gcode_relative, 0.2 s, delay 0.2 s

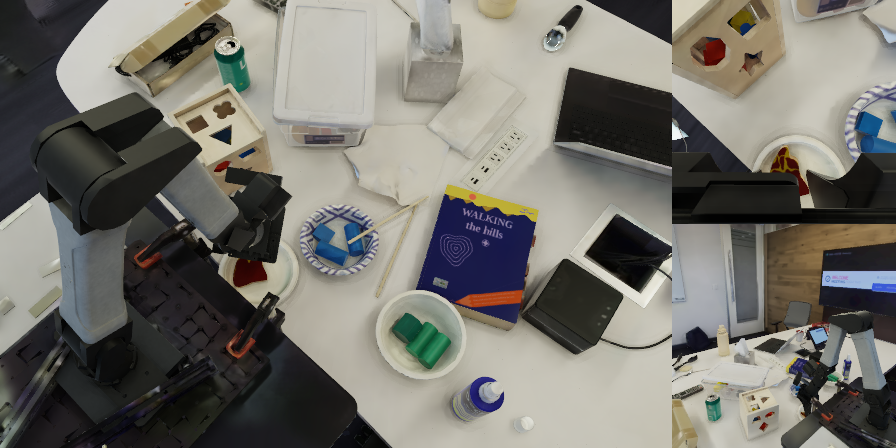R 277 27 51, 33 33 -89, 53 -84 -11, 62. Camera 86 -343 932, 34 29 -89, 65 -76 0

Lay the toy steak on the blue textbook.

G91 G1 X0.7 Y-0.1 Z-4.4 A0.0 B-0.2 C-0.2 S61.9
